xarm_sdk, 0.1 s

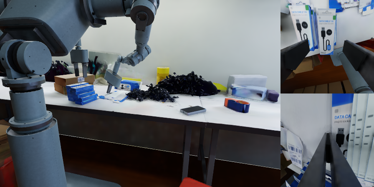R 605 86 22, 13 40 -91, -29 -86 -42, 0. L 362 169 196, 1 0 -100, -33 -94 0, 80. Camera -647 -542 382, 93 26 -26, 27 -96 0
right.set_servo_cartesian([605.4, 86.3, 21.8, -155.1, 0.1, -18.4])
right.set_gripper_position(0)
left.set_servo_cartesian([362.3, 168.8, 195.9, 180.0, -0.6, -19.1])
left.set_gripper_position(770)

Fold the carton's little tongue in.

right.set_servo_cartesian([604.3, 84.1, 21.1, -155.9, 0.2, -18.5])
left.set_gripper_position(776)
